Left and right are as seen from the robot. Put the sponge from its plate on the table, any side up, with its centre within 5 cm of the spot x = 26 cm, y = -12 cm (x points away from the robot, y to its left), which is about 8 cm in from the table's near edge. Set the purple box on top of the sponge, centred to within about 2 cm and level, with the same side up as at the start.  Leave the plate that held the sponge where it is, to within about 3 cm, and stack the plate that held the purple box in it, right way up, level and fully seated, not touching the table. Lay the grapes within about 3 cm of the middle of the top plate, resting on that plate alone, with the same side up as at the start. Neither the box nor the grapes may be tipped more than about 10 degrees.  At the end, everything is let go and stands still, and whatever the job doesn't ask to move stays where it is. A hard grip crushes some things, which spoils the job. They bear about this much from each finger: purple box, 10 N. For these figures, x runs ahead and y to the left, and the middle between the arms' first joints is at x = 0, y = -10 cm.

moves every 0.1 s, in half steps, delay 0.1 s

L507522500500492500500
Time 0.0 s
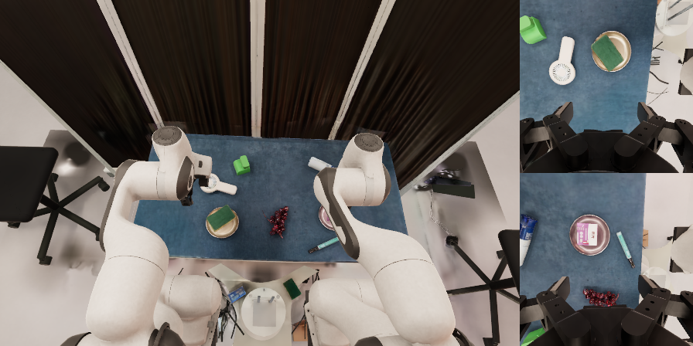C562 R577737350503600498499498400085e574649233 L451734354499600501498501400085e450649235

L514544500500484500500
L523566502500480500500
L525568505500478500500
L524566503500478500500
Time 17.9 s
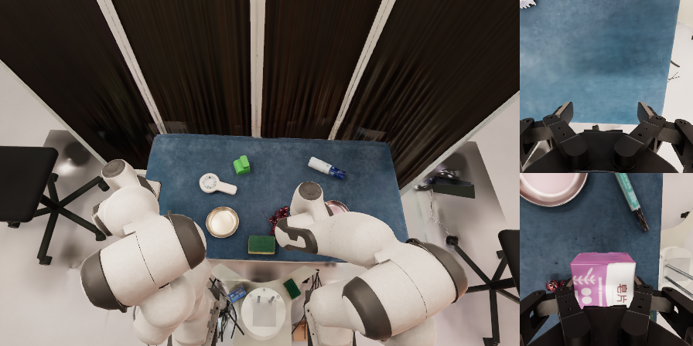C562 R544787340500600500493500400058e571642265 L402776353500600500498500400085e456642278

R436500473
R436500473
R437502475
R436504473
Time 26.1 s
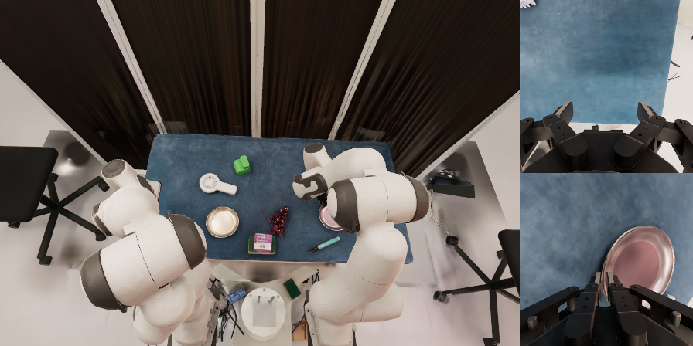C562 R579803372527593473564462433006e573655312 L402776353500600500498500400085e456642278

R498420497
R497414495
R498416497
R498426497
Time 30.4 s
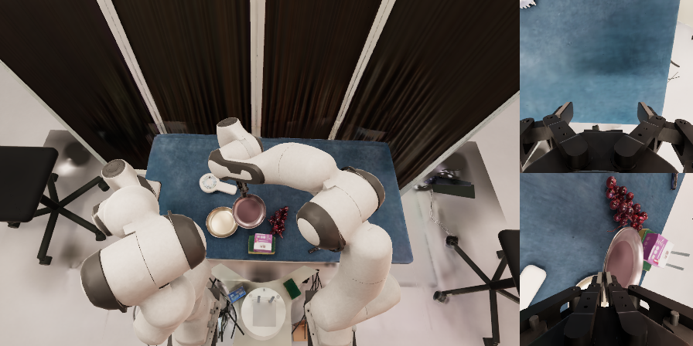C562 R491772368514593465534463414003e552657310 L402776353500600500498500400085e456642278

R433512501500508500497
R435516500499510498497
R442516500499510498497
R460512501
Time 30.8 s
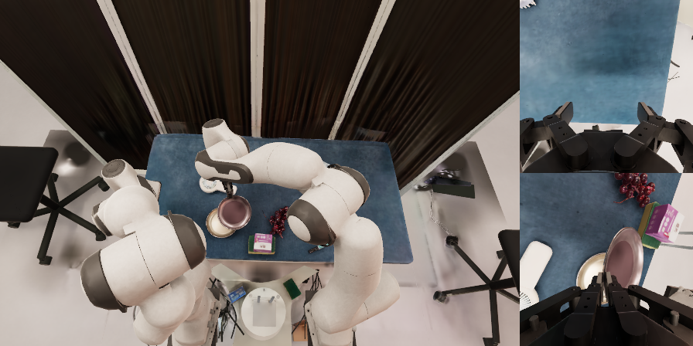C562 R478775367511593464528463412003e547662314 L402776353500600500498500400085e456642278

R471512503500504500497
R474512501500506500497
R471516500
R478512500
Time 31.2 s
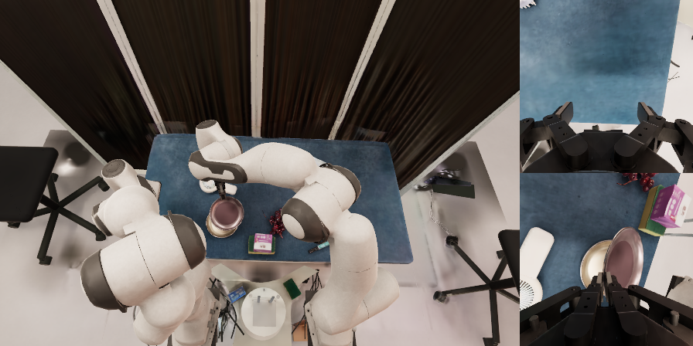C562 R471777367510593464525462411003e544665316 L402776353500600500498500400085e456642278

R485508503502504499497
R488508503
R487512502
R487512502499502498497
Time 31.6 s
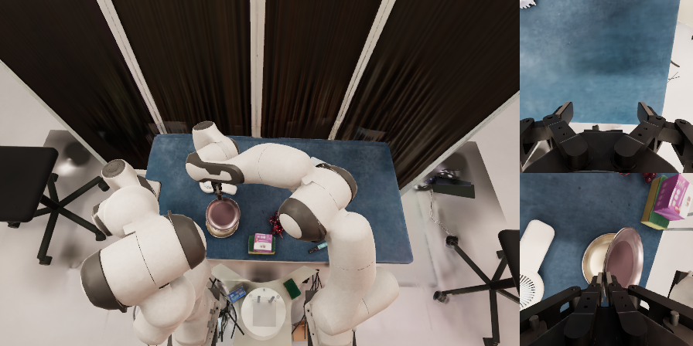C562 R468778367509593464524463410003e543667317 L402776353500600500498500400085e456642278

R489510502
R491510504500502500497
R492508503
R496506501
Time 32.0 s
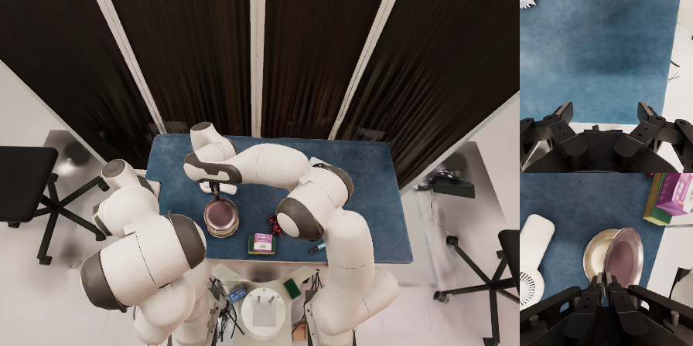C562 R466780367509593463523462410003e542668318 L402776353500600500498500400085e456642278

hold
hold
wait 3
R498522504
R496542505
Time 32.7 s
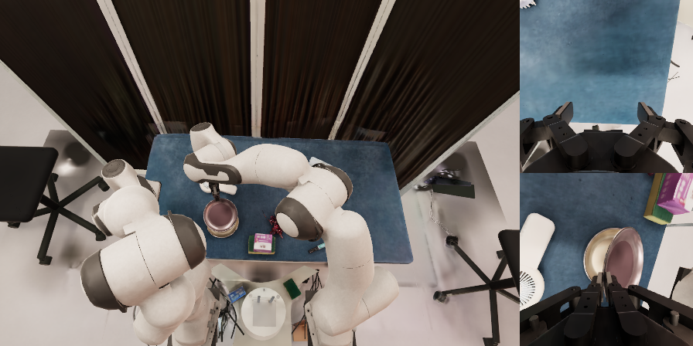C562 R466780367509593463522462410003e541669319 L402776353500600500498500400085e456642278

R498556504
R499552503
R499544503
R501540502
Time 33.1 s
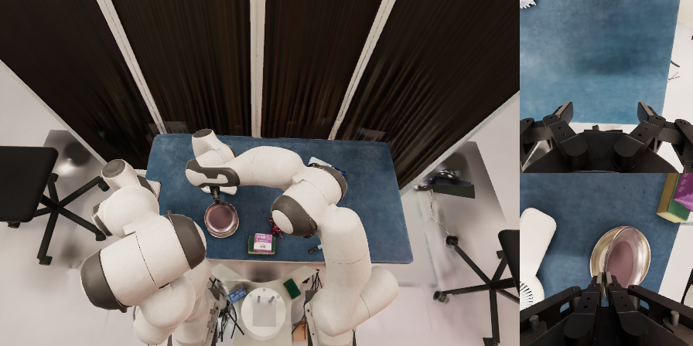C562 R465791368508592463522462410003e539673322 L402776353500600500498500400085e456642278

R500532500
R500532500
R501528502
R501530502
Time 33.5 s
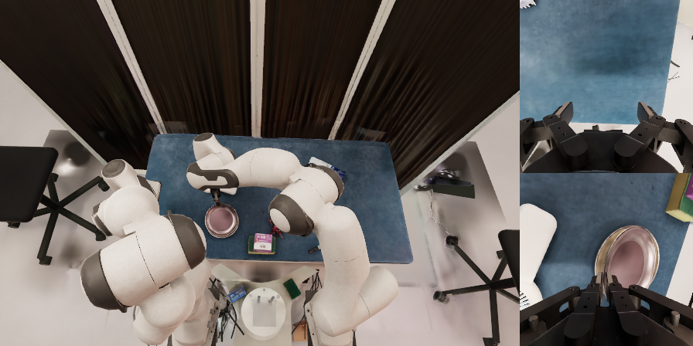C562 R465796368508592463522462410004e538676323 L402776353500600500498500400085e456642278

R501524502
R500518500
R500516500
R501520502
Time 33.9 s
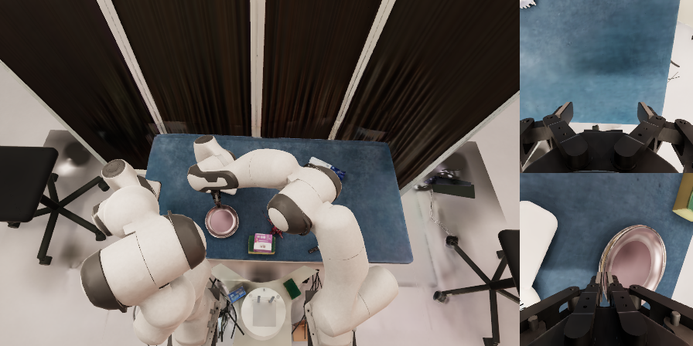C562 R465800368509592463522462410005e537678324 L402776353500600500498500400085e456642278

R501518502
R501516502
R503516501
R503514501502500499514
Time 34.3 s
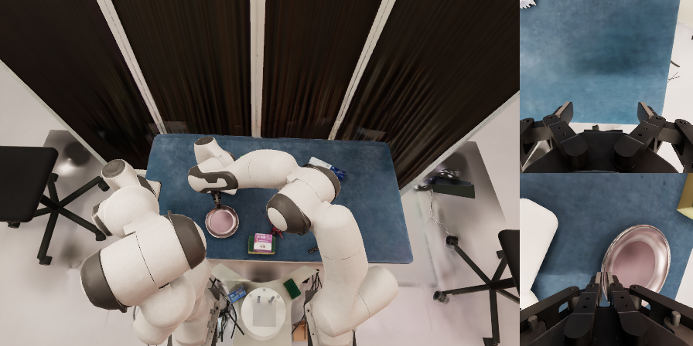C562 R465802368508592463522462410006e537679325 L402776353500600500498500400085e456642278

R503510501502500499514
R500506500502500499513
hold
hold
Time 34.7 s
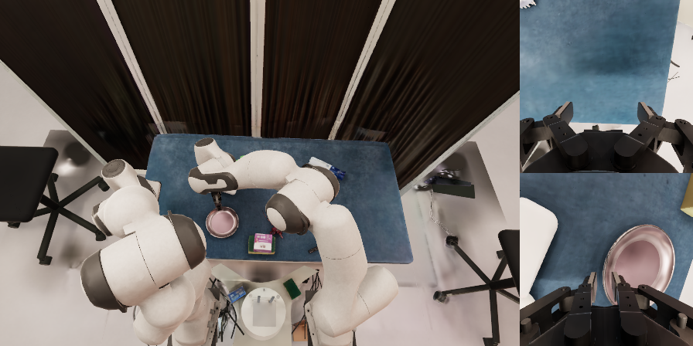C562 R465803368509593463522462410020e536679325 L402776353500600500498500400085e456642278

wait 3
R504476499
R506452498
R529446490502488503500
R549460484504476507500
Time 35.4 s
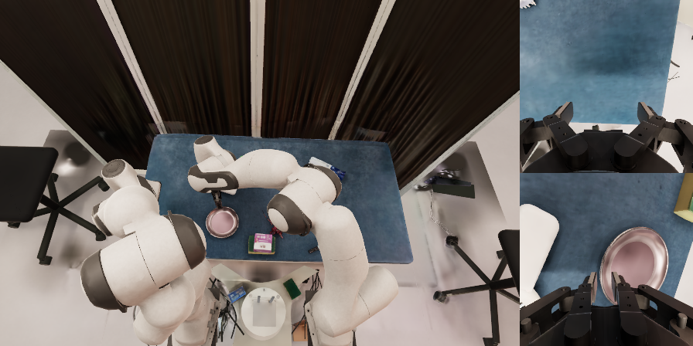C562 R466798368509593464524463410020e538676323 L402776353500600500498500400085e456642278

R569486478508470509540
R569492480508470509540
R569490478508470509540
R568490479508470509540
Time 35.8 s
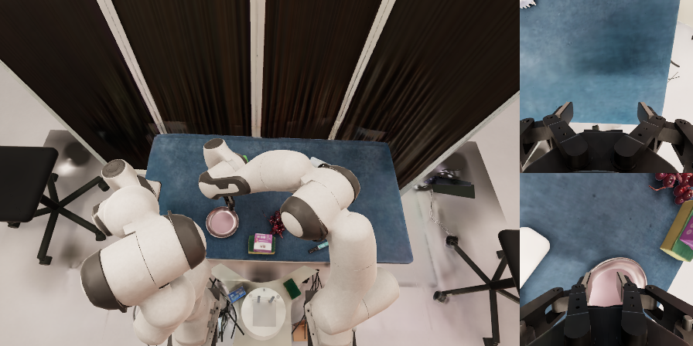C562 R479794364511595471544469416036e545665317 L402776353500600500498500400085e456642278

R568492479509470511540
R569492478508470509536
R569490478508470509527
R569490480508470509518
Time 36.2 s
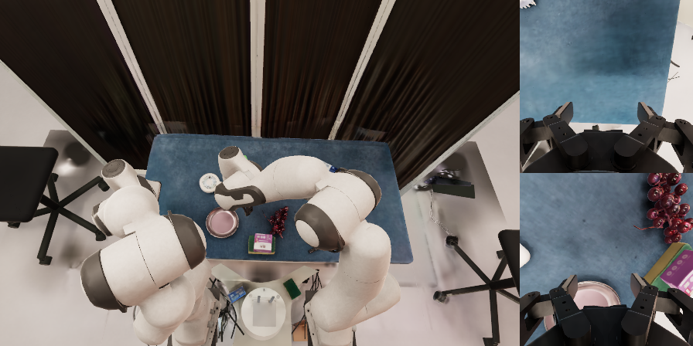C562 R493792360510597480564478427071e553656308 L402776353500600500498500400085e456642278

R569490480509470511510
R568492479510470508500
R568492479510470508500
R566490477508470509500
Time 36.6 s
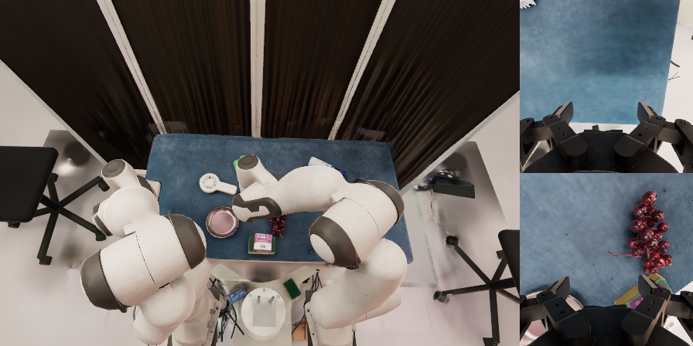C562 R507790357508599489581487442085e559649298 L402776353500600500498500400085e456642278

R568490479507472510500
R560492481506476508500
R539494486506484506500
R529498490503488505500
